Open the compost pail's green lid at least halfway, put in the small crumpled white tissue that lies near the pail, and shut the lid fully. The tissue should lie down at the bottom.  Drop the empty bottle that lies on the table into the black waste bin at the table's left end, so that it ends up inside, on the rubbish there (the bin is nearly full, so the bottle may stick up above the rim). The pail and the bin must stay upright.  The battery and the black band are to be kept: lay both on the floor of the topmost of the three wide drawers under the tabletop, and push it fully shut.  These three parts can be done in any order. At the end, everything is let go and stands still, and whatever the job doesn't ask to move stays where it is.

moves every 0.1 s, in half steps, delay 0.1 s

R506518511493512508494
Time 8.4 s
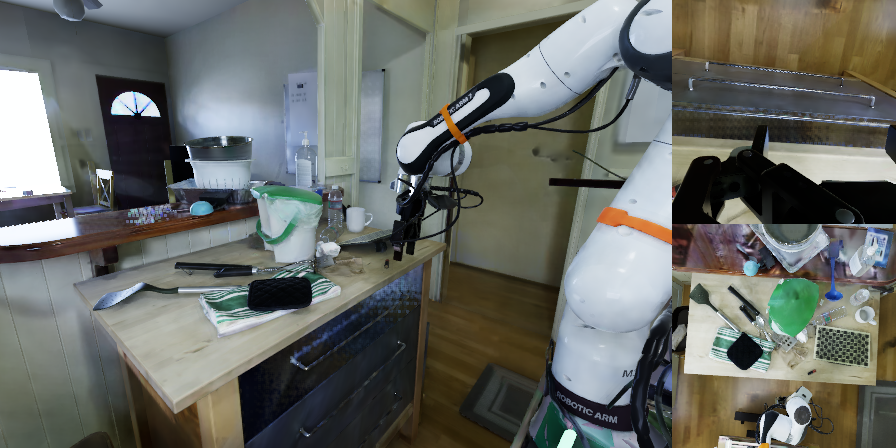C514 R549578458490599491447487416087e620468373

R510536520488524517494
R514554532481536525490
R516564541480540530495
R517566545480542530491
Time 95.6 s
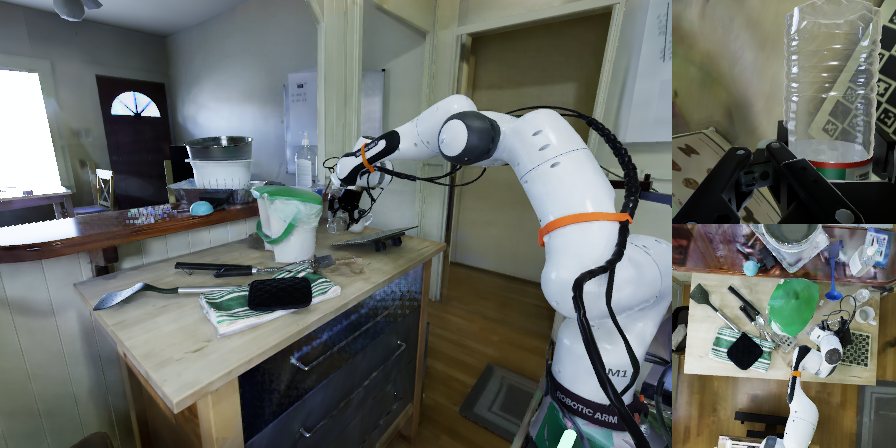C514 R507579547472592528588537468060e583497427

R521460379489502506490
R521460379490502507490
R521460379489502506490
R523462377491502504490
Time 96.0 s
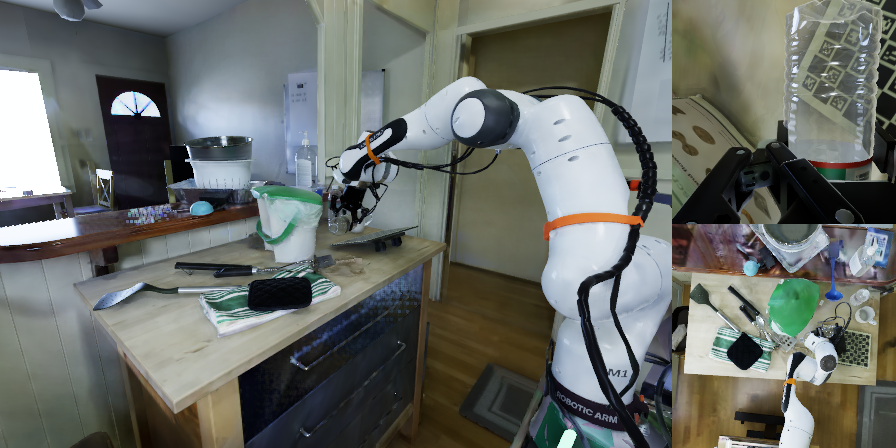C514 R509576535472593524587536465060e586488420

R521462376491500504490
R522464373490500503490
R516466372490500503490
R513466372490500503490
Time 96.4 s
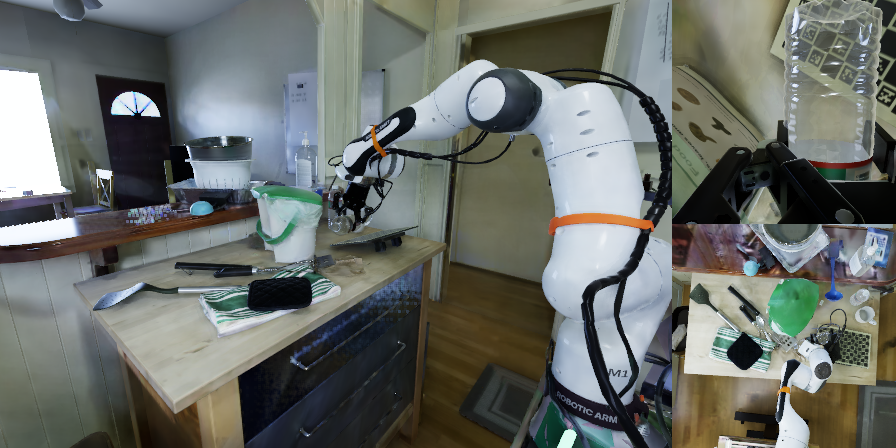C514 R511573523472594521586534462060e590482412

R502468373492498503490
R497470377492496503490
R497474400494496502490
R494478409497496502490
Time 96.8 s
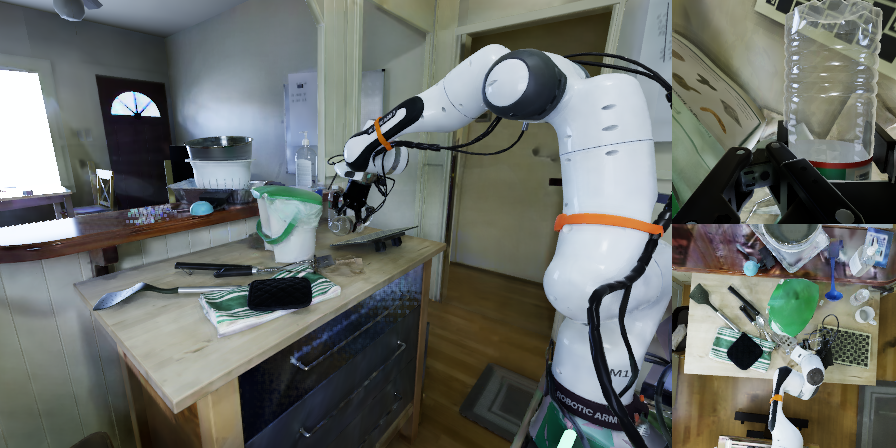C514 R510571512472594518586533461060e592477405

R491480419498496501490
R489482423
R491484432498494501490
R494484439
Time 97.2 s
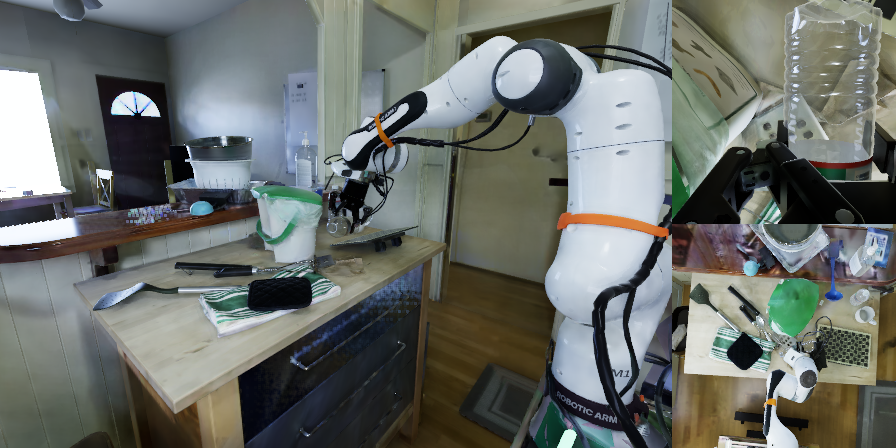C514 R507570504472595516587532461060e593475401

R497484447
R498484451
R498484451500496500490
R495484451
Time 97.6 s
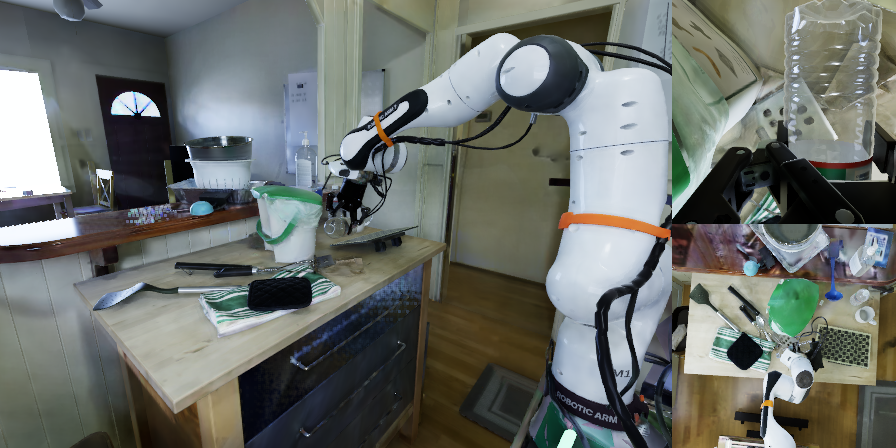C514 R506569501472595515587532462060e593475399

R495484451502494499490
R501484454502494499490
R505486461
R510486467
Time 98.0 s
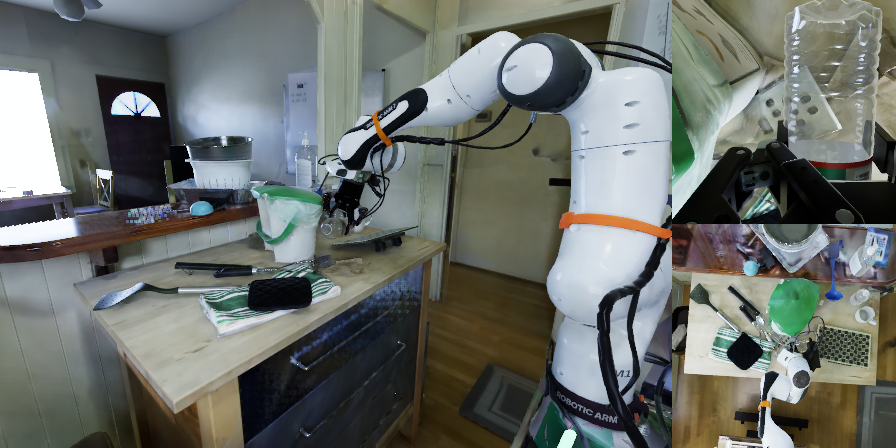C514 R504569499472595515587532463060e593474399

R511486469
R513486470
R513486470
R509486473
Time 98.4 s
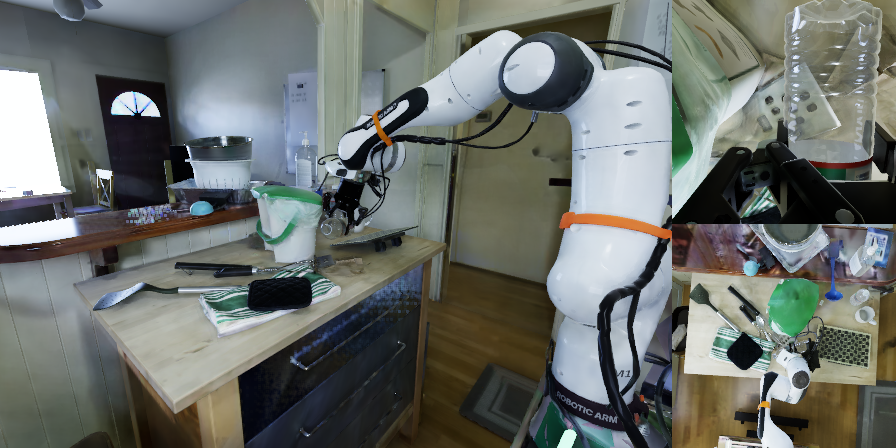C514 R504569498472595515587532463060e593474398

R507490480
R506494488
R503500498
R501504504
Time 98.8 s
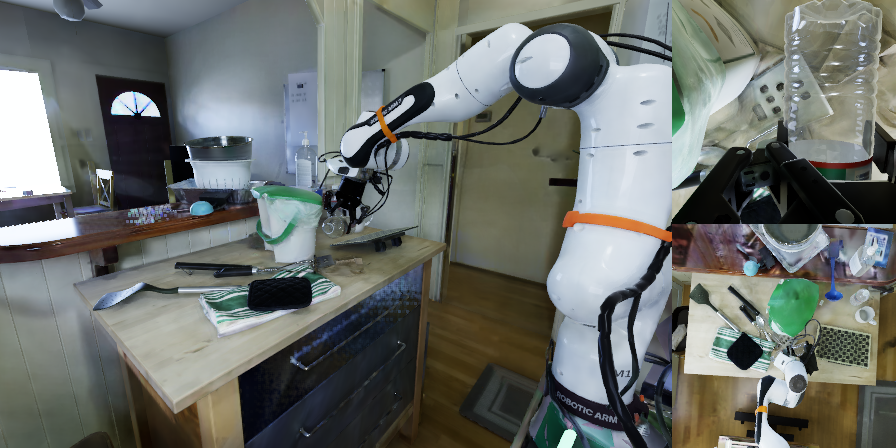C514 R505567494472595515588532464060e595472395

R498506507
R497504510
R497504510
R497502510
R496502508
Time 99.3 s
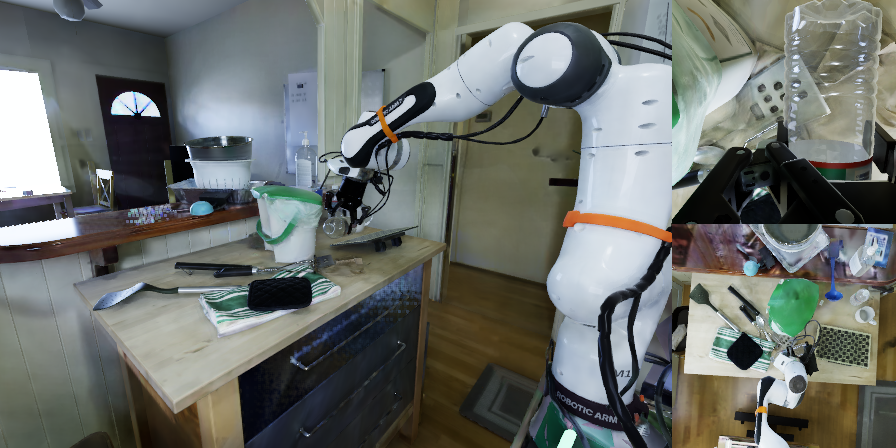C514 R506567494472595515588531464060e596472394

R495502506
R495502506
R493500508
R493500508
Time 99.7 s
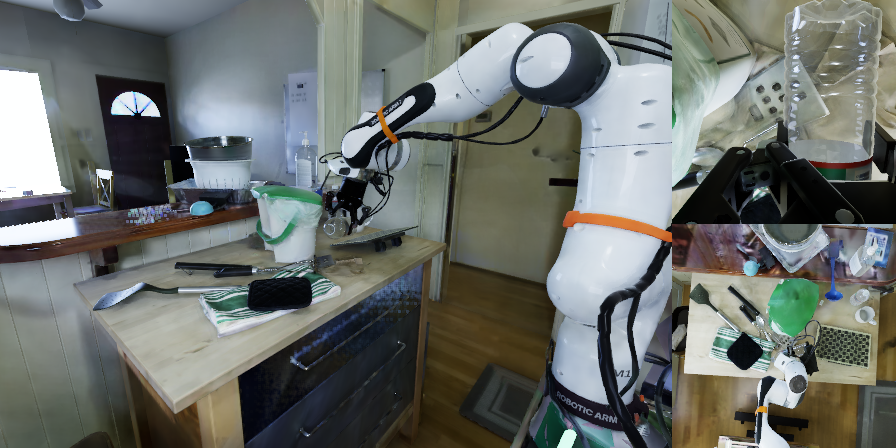C514 R506568494472595515588531464060e595472395

R495498506
R495498504
R497498502
hold
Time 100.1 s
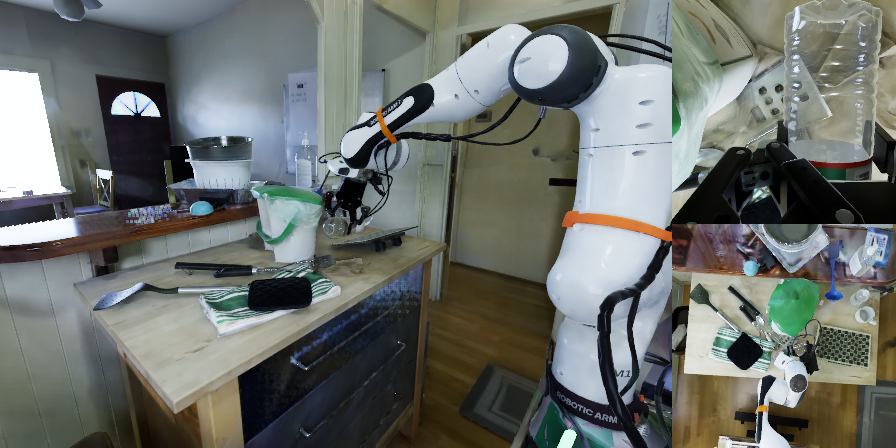C514 R505568495472595515588531464060e595473395

hold
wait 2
R480498477503498500490
R462496453504494502490
R444494432506492501490
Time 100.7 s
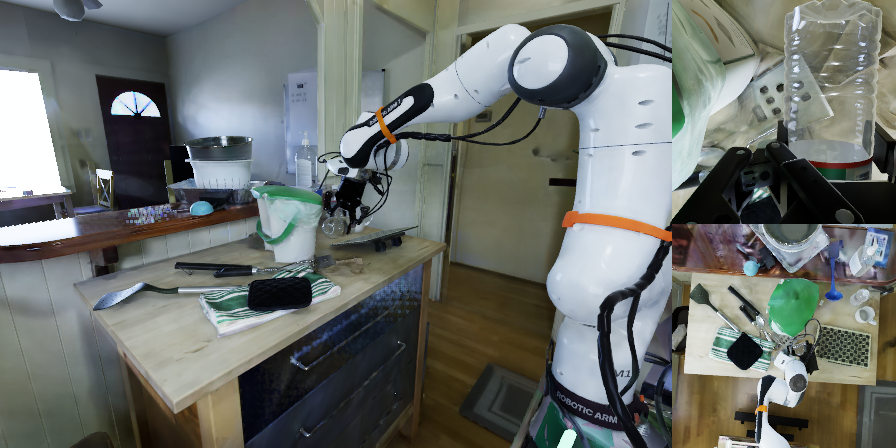C514 R504567494472595515588532465060e595473395

R453496438506494501490
R455496431506496501490
R460496427507498502490
R457494420507498502490
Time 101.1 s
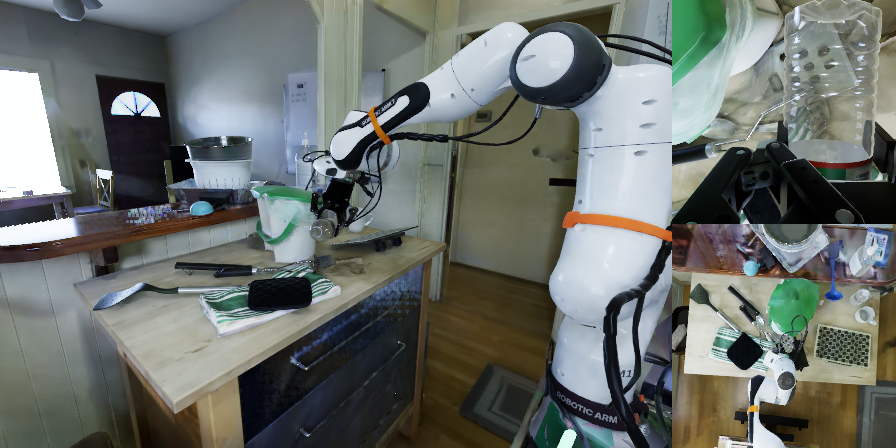C514 R494567485471594515590533472060e593473393

R470494430507500502490
R467492427508498501490
R466492425508498501490
R460492420508496501490
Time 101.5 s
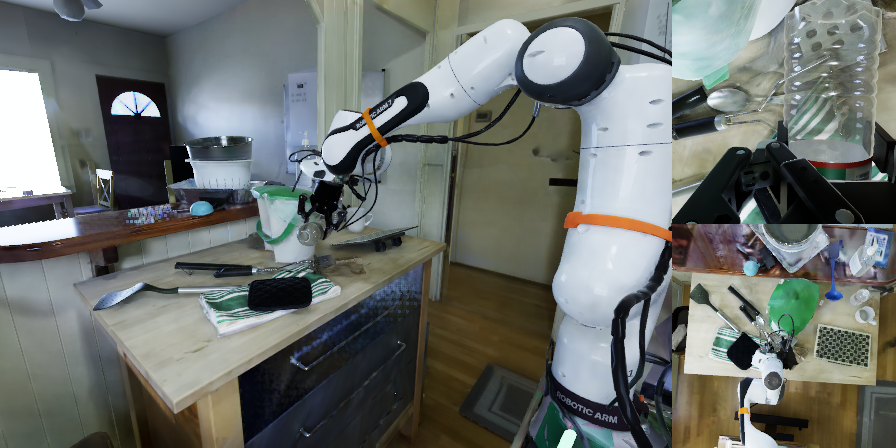C514 R486566476470594517591534478060e592472391

R470494430506498501490
R467496430507498500490
R465496431510498500490
R458496424510496500490
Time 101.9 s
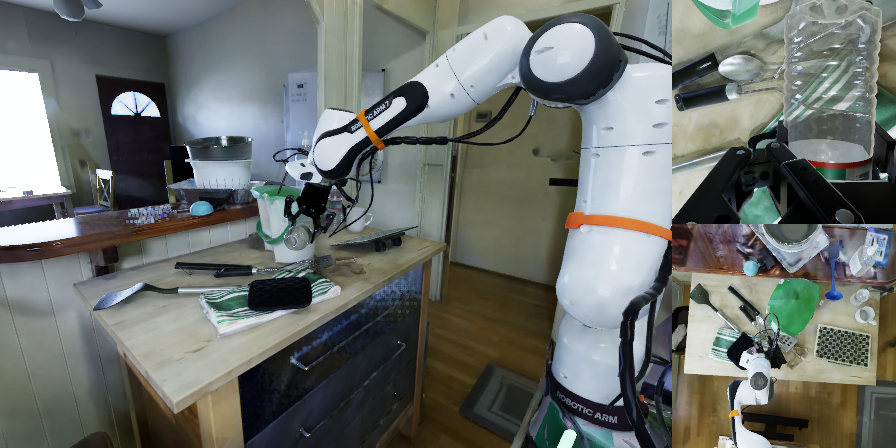C514 R479566468469594518593534482060e591472390

R466498435508498501490
R462500433508496501490
R459504436510496500490
R450506430510494500490
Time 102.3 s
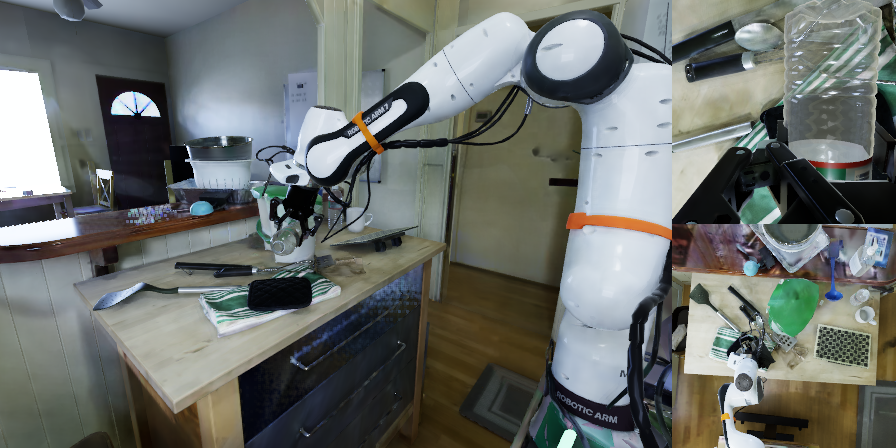C514 R471565458469593521594533489060e590472388

R458508441508496501490
R450508440508494501490
R444506442510494500490
R433506438510492500490
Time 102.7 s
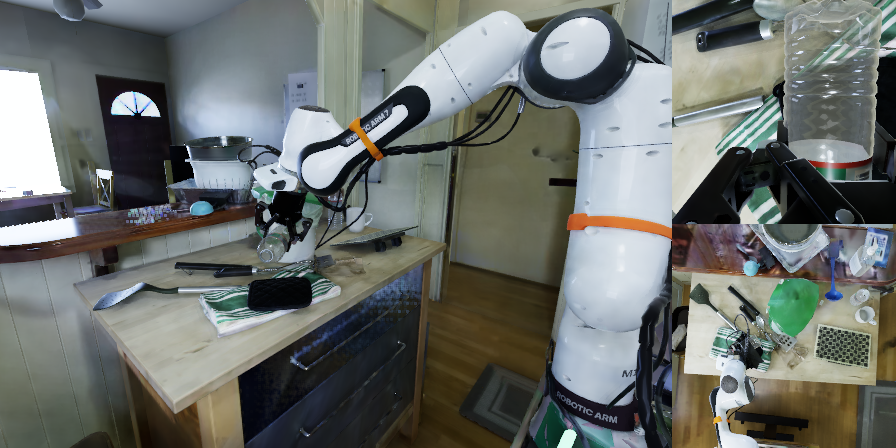C514 R465566449469592524595532496060e588472387

R441504449508496501490
R440506448508494501490
R437506447510494500490
R431506439512492499490
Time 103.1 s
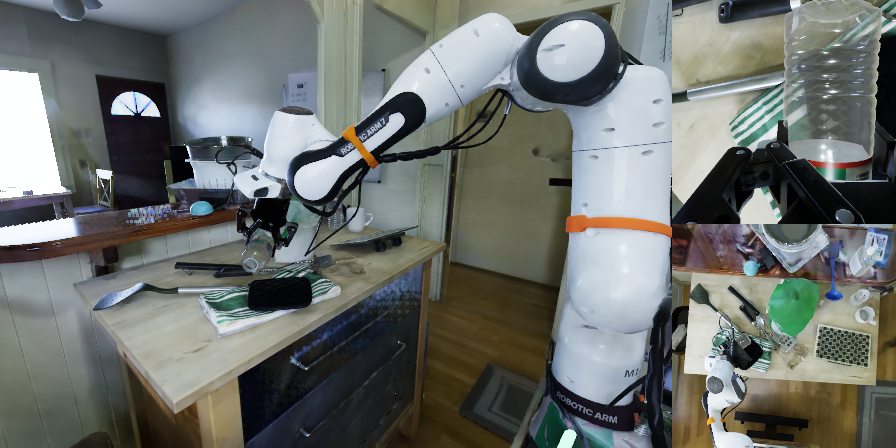C514 R456566441469591527595532503060e584474387

R443506448507496500490
R441506445508496497490
R442506446509496496490
R434504440511494494490
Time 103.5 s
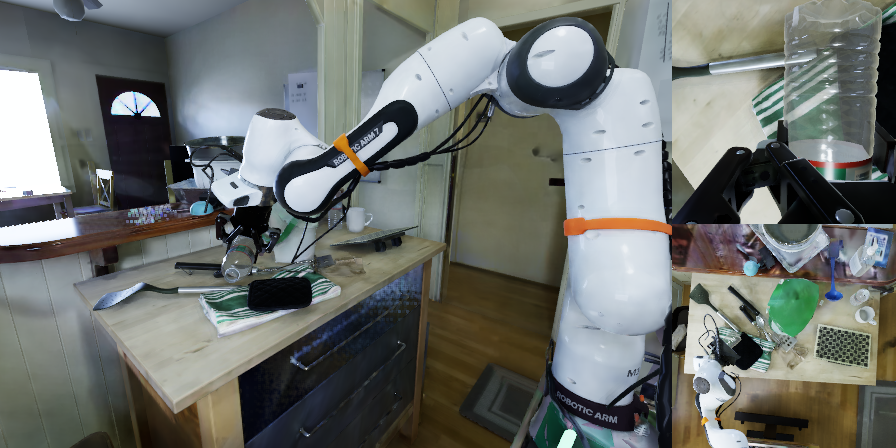C514 R446567431467589530594531512060e579476387

R446504448508496497490
R443504448508496497490
R440504448509496496490
R434506442512494496490
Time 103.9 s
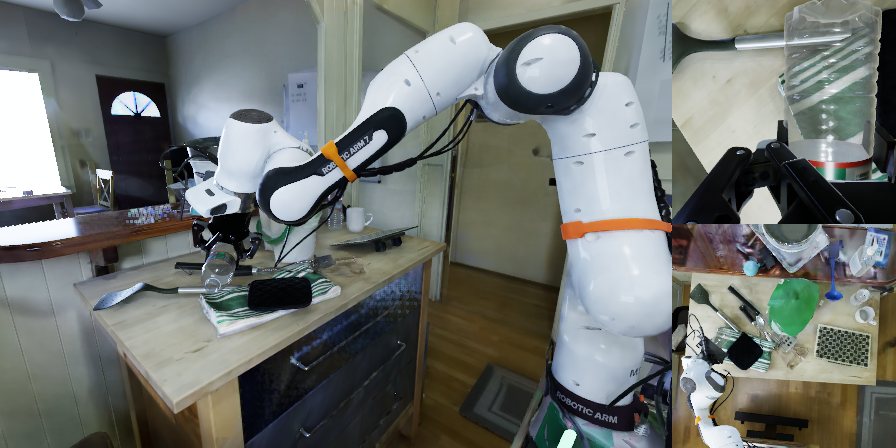C514 R438568423466588533594529519060e573479387

R444506449509496496490
R442506446509496496490
R439504446512496496490
R432504441513494498490
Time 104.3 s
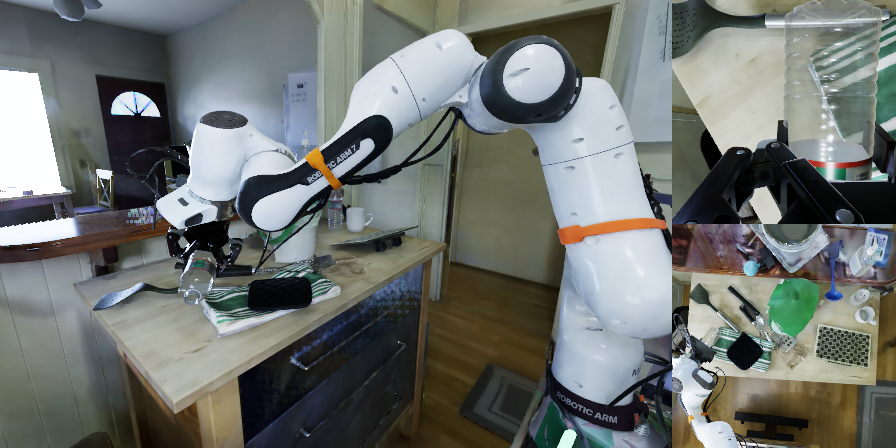C514 R430569414466587535593525527060e567483386

R443504451510496497490
R440504448510496497490
R437504450510496497490
R429502443513494498490
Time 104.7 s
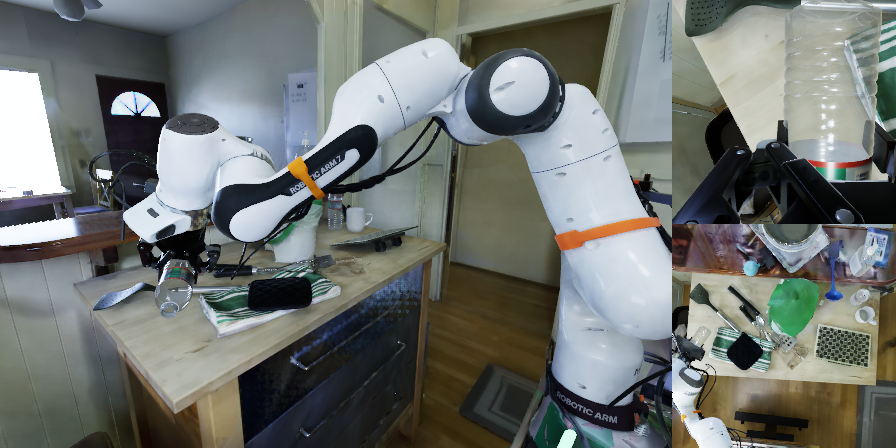C514 R421569406465586538592523533060e560487385

R441502452510496497490
R439504449513494498490
R436504448513494498490
R428502442515492496490
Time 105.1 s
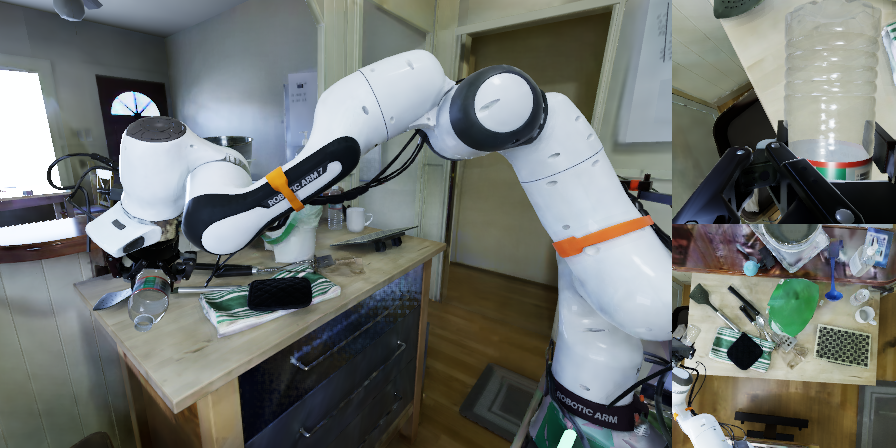C514 R413570398464584540590520539060e554494382

R438502452512494496490
R434510452516492498490
R429518456520490500490
R421524452526486501490
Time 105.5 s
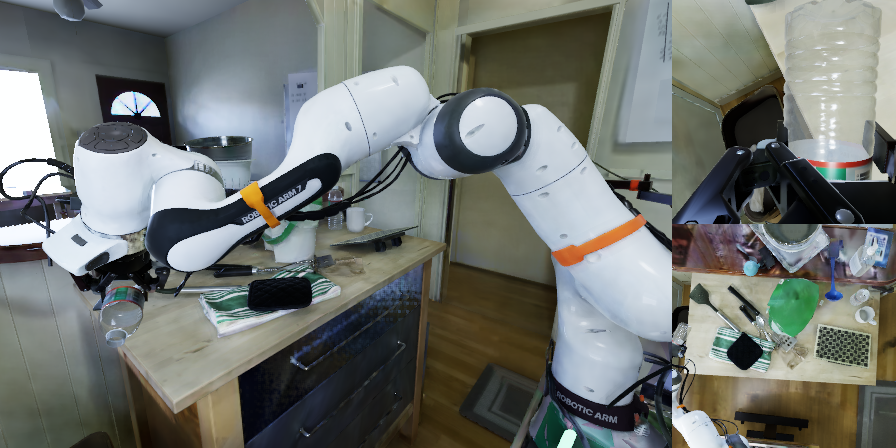C514 R406571390463583543588517544060e547500378

R436520458520490500490
R435532464525490503490
R434540472529490508490
R433546475533488510490
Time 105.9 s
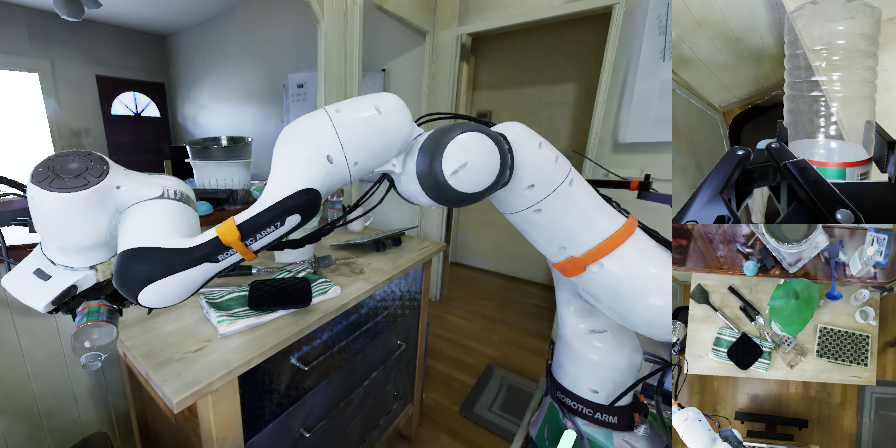C514 R396577384459577550585512552060e540512372

R433558475532488513490
R432564474533488517490
R433564475532488519490
R443568478530488520490
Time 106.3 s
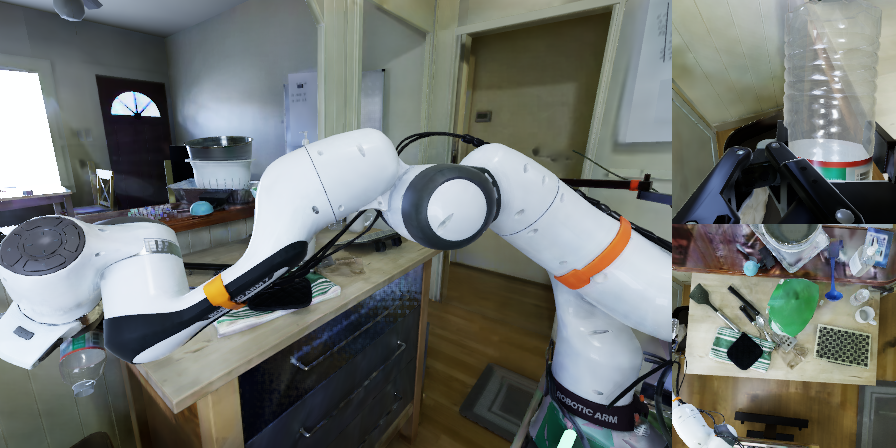C514 R390587382454568558581505558060e536522367

R449572479527488519490
R454574479527488519490
R464548482520492517490
R471542482518492517490
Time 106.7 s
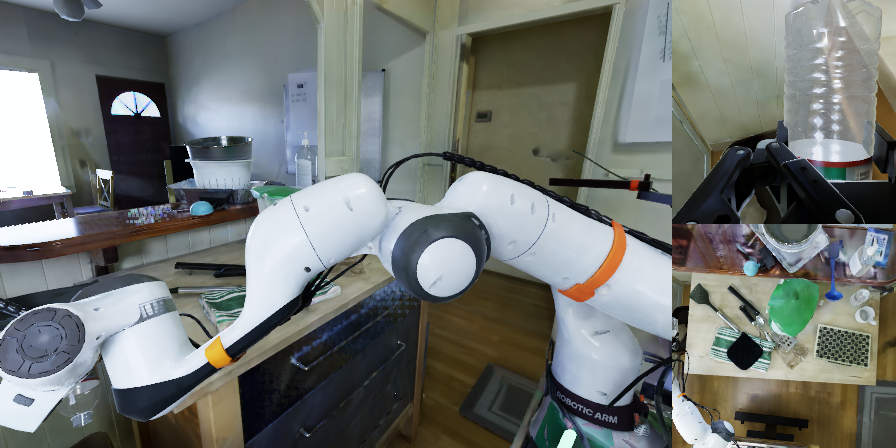C514 R385600381447556563577500564060e533535363

R474538482515492516490
R478520484509494516490
R482506486505496514490
R486492488503498510527
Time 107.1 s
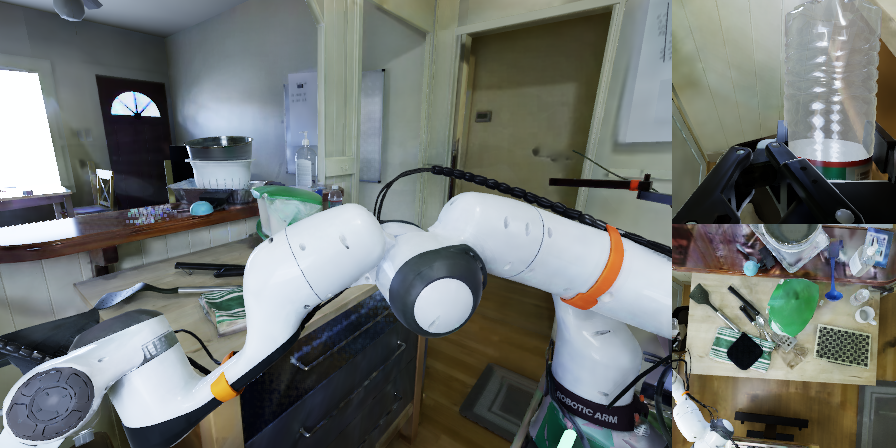C514 R383608380443550566575498566060e532543361

R487482490500498510527
R487482490499498508527
R490484490499500508521
R494490492500500507513
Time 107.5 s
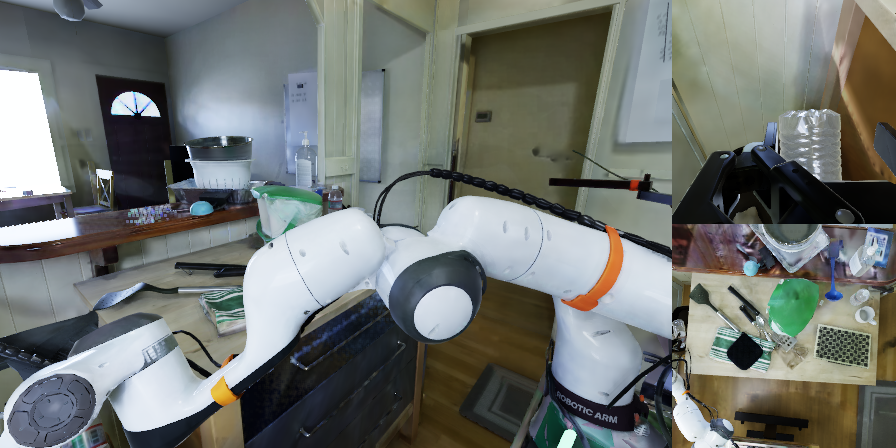C514 R382607379442548565574499567079e532544361

R497496492
R499502496
hold
R500502503
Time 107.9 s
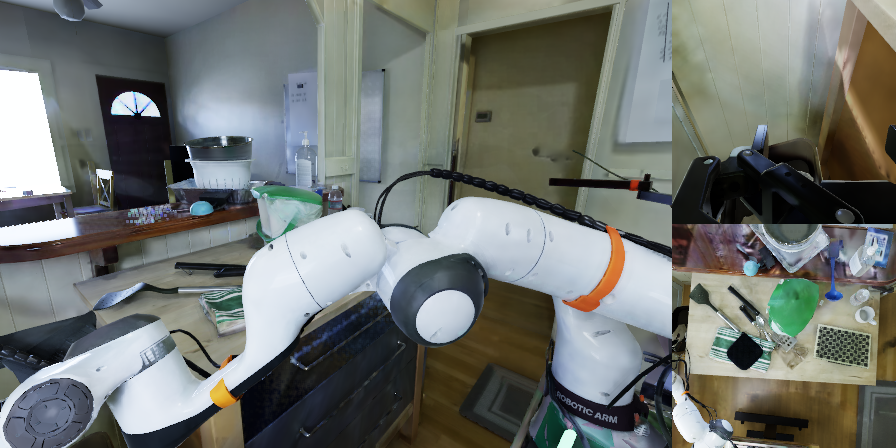C514 R381606378440547565574501567087e532544360

R499500506
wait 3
R510478493490496487500
R518454484483492478500
R527434479476490468500
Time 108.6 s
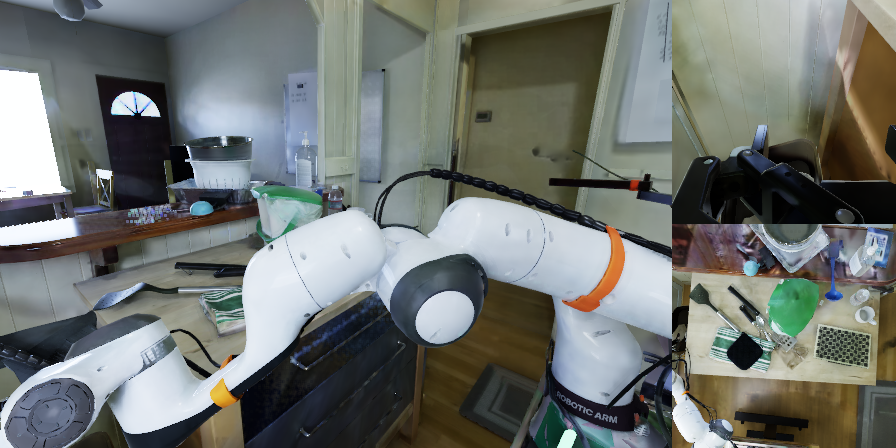C514 R381605378440548564574501568087e532542361

R537422477471490462500
R542434476475490464500
R545454473480490467500
R545484476488494474500
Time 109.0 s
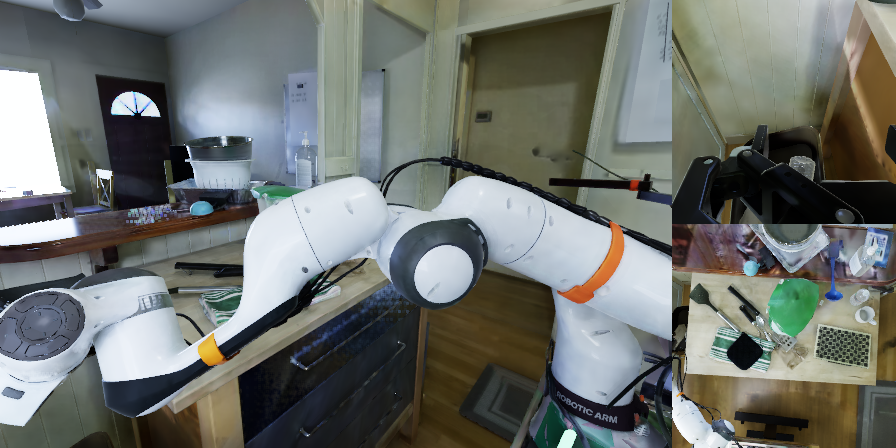C514 R381592377443561555571502571087e533535364

R543506480491496479500
R541516484495498481500
R538514487497498482500
R534510489496500485500
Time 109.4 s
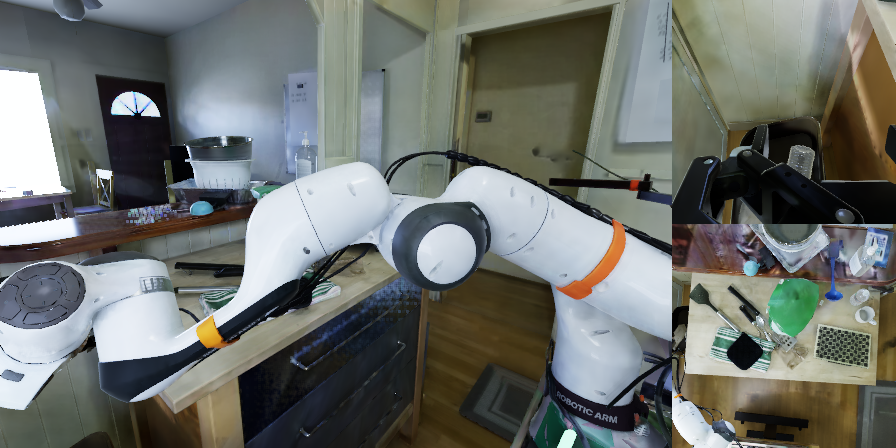C514 R382592375444564553570501572087e533531365

R533504490496500485500
R530502493498500487500
R526506495500500490500
R520514497500500493500
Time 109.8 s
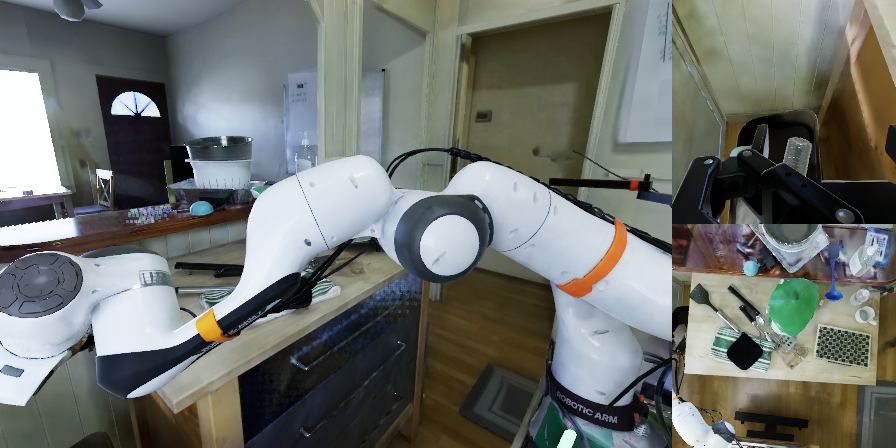C514 R384591374447566552569499572087e534529365

R514520499
R507518502
R500510503
R496502501
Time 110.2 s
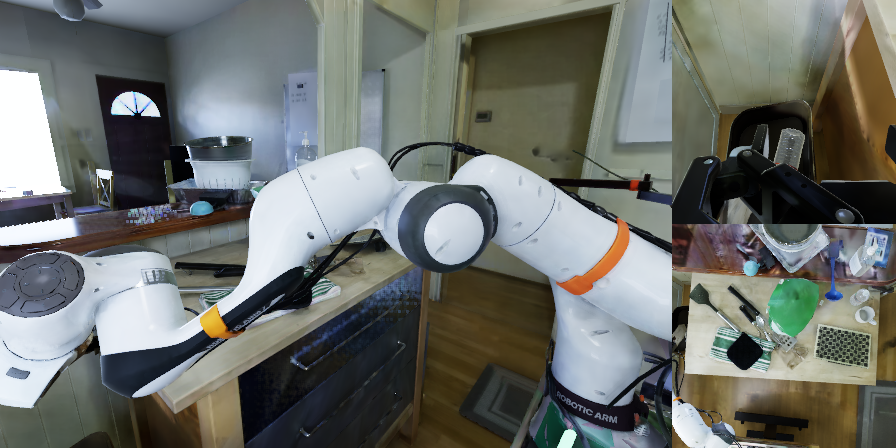C514 R387593374449568552569497572087e535526365

R493496500
R493496498
R493496498
R493496498
R493498498
R493498498
R493498498
R493498498
R493500498
R495502496
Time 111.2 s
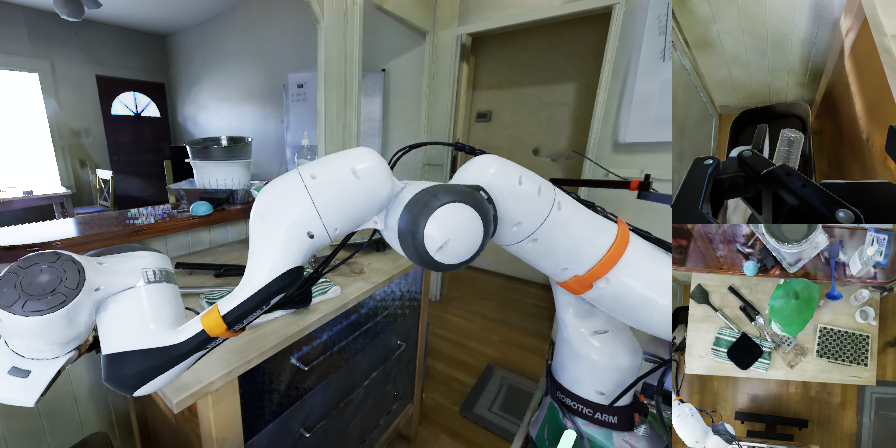C514 R387593374449568552570497572087e535526365

R496504498
R496504498
R496504498
R497506500
R497504500
R497502500
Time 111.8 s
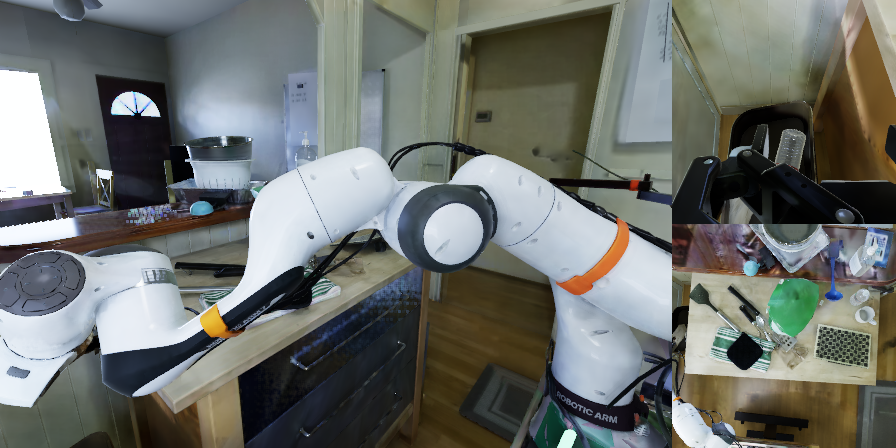C514 R386593374448568552570498572087e534526365

hold
hold
hold
hold
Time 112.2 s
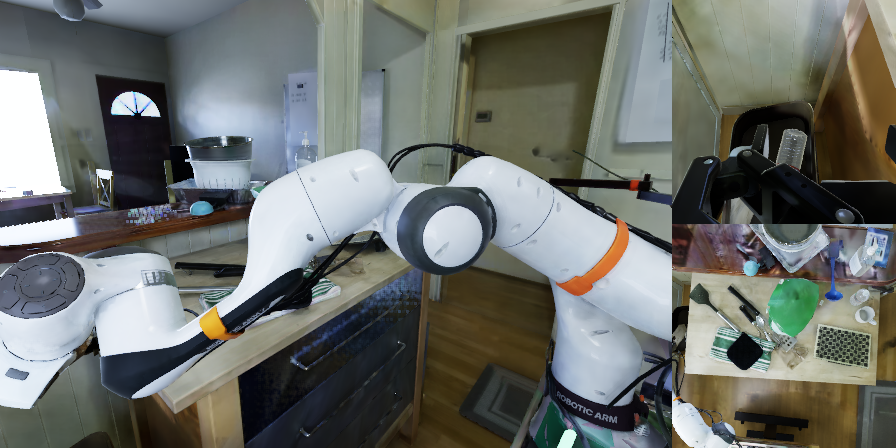C514 R386593374448568552569498572087e534527365

hold
hold
hold
hold
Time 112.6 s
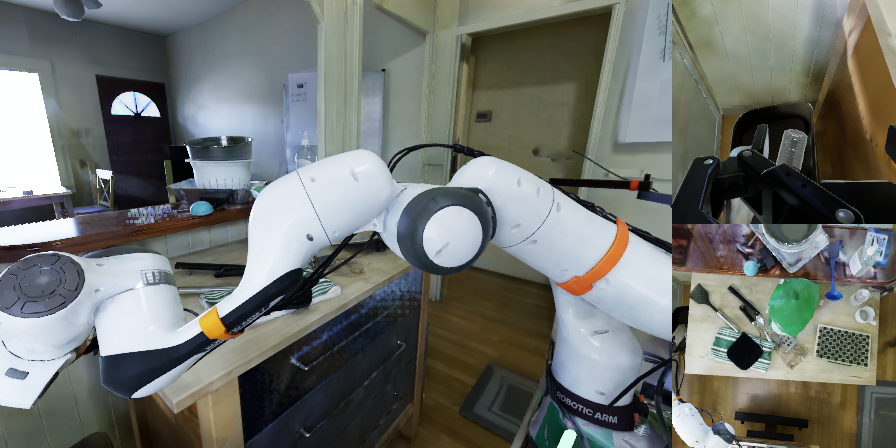C514 R386593374448568552569498572087e534527365

done
